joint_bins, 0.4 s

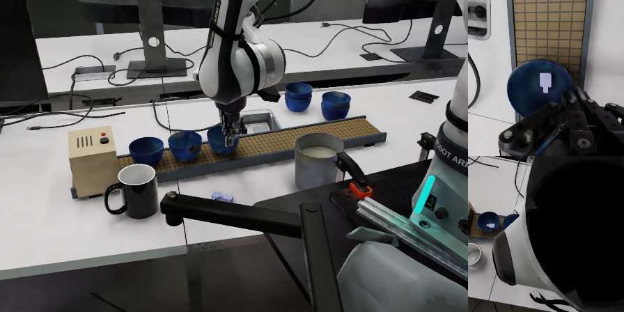R joints 30 48 -7 -122 11 179 -72, 534 188 85, 17 -1 -99, -98 6 -17, 4. Camera -384 528 667, 79 -30 -54, -36 -93 0

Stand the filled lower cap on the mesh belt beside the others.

128 128 128 128 128 128 128 1
